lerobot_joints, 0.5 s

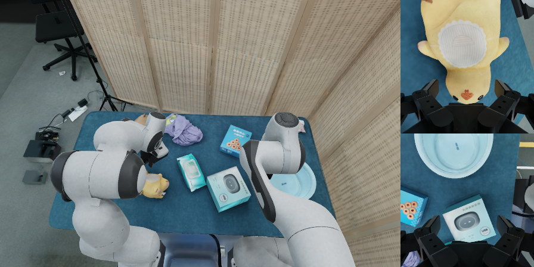R joints 1 -42 1 -153 -1 112 44, 328 -243 313, 1 -3 -100, -100 -5 0, 85. L joints -2 5 1 -143 18 123 66, 362 291 102, -39 27 -88, -72 51 47, 85. Camera -93 -3 1186, 54 2 -84, 8 -100 2
{"right_j1.pos": 1.0, "right_j2.pos": -41.7, "right_j3.pos": 1.1, "right_j4.pos": -153.3, "right_j5.pos": -0.9, "right_j6.pos": 111.8, "right_j7.pos": 44.2, "right_grip.pos": 100, "left_j1.pos": -2.2, "left_j2.pos": 5.5, "left_j3.pos": 0.8, "left_j4.pos": -142.9, "left_j5.pos": 17.8, "left_j6.pos": 122.8, "left_j7.pos": 65.8, "left_grip.pos": 100}

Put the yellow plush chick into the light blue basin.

{"right_j1.pos": 1.0, "right_j2.pos": -41.7, "right_j3.pos": 1.1, "right_j4.pos": -153.3, "right_j5.pos": -0.9, "right_j6.pos": 111.8, "right_j7.pos": 44.2, "right_grip.pos": 100, "left_j1.pos": -0.8, "left_j2.pos": 8.5, "left_j3.pos": 2.5, "left_j4.pos": -147.3, "left_j5.pos": 20.1, "left_j6.pos": 130.6, "left_j7.pos": 64.0, "left_grip.pos": 100}
